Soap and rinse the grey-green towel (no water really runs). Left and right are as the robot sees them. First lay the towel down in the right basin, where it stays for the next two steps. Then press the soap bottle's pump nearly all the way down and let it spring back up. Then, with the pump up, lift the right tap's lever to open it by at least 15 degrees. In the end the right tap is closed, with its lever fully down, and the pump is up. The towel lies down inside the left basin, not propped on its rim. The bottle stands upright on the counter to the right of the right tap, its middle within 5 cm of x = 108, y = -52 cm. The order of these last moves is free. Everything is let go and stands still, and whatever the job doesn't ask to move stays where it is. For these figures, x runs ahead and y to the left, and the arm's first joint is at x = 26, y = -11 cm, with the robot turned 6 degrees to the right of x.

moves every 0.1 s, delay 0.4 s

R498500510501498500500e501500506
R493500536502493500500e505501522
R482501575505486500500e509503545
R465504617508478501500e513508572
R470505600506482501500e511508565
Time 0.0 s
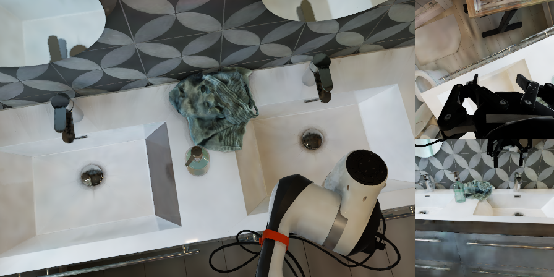C575 R569759273504599484403508525088e513674178

R456514618506478502500e511516580
R441522631508475504500e509525589
R453516604507480504500e506522571
R437523610507478505500e502530577
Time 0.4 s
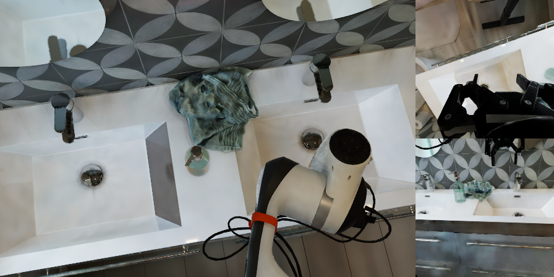C575 R562759291507599491401508513088e514675186

R430526606508477506500e498536575
R426526601509478507500e495538570
R439522580507483506500e495534557
R465514551504489504500e498524538
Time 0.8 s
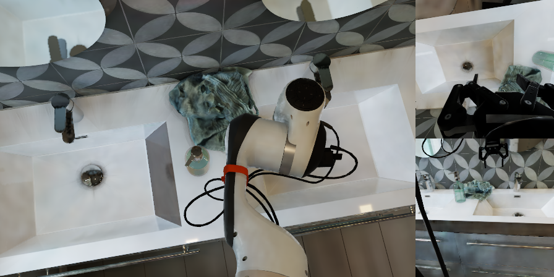C575 R545765322505600499400505492088e515679206

R488505529502494502500
R500497516502497502500
R502494509502498502500
R501494506
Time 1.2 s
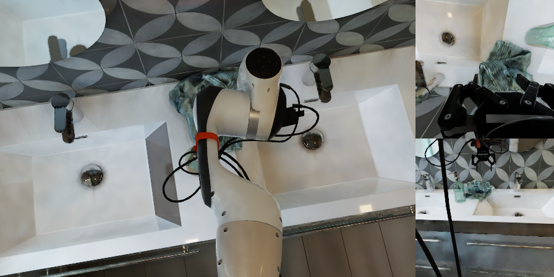C575 R523773346500600506404501473088e513687223

R501496504
R501498503
hold
hold
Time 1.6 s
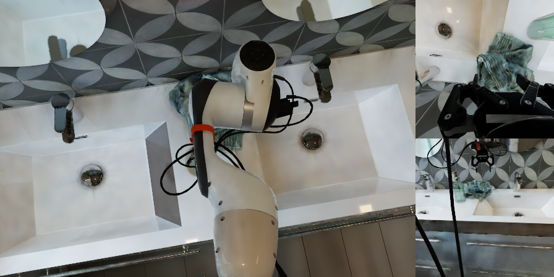C575 R521774351499600508404501471088e513690227

R499502500
hold
hold
hold
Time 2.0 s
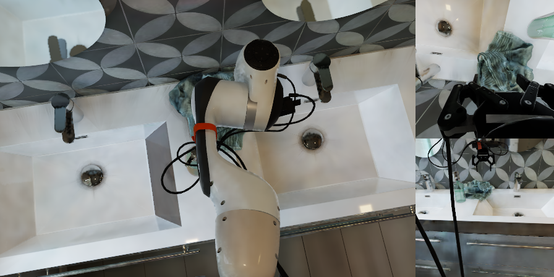C575 R522773352498600509405500470088e514690227

hold
hold
hold
R499513500498500500460
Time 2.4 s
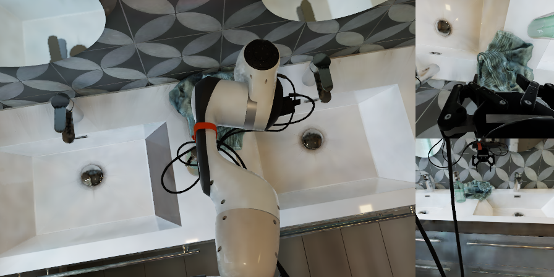C575 R522773352497600509405500469088e514690227

R498528501498499501460
R497540502497499501460
R498544503498499502460
R499535504499499501465
R499529504501499501474
R499523503502499500484
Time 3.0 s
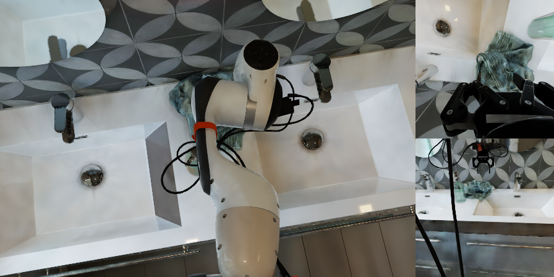C575 R521776352497600507405499469070e514691228

R499520502502500500494
R499515500
R499514499
R499513499
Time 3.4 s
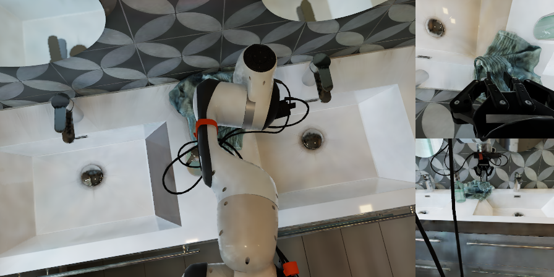C575 R521787352495600504405497468033e514695233

R499513499
R499513499
R499513499
R499513499
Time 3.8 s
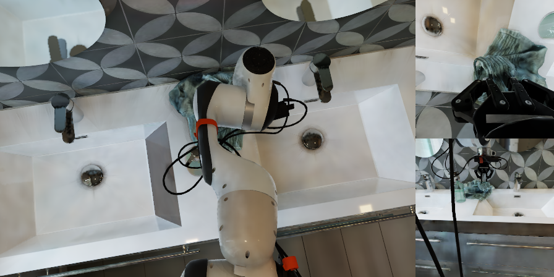C575 R521792353495600504405497468030e514696234

R499514499
R499513498
R499513498
R499513498
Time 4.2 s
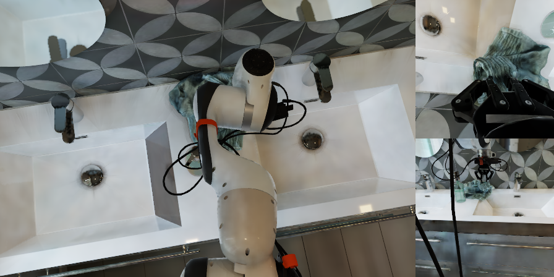C575 R521794353495600504405497468030e514697235

R499513497
R499513497
R498512497
R498510496
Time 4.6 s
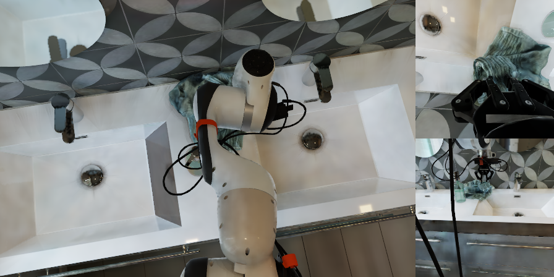C575 R521794354495600505405497468030e514697235

R498509495
R498508495
R498508495
R498508495
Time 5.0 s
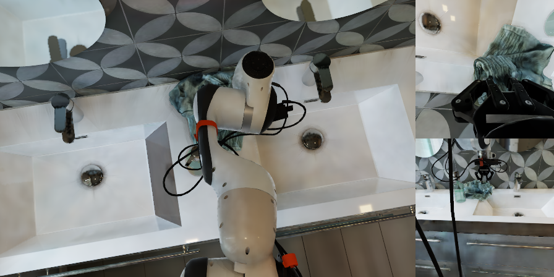C575 R521795354495600506405498468030e514697235

R498508495
R498508495
R498508495
R498508495
R498507495
R498507495
R498507495499499500470
R498507495499499500470
R498507495499499500472
R499507495499500500482
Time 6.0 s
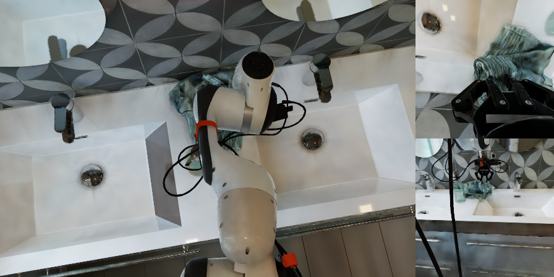C575 R521795354495600506405498469030e514697235

R498507495499500500488
R498505496499500500488
R498504497499500500488
R498503497
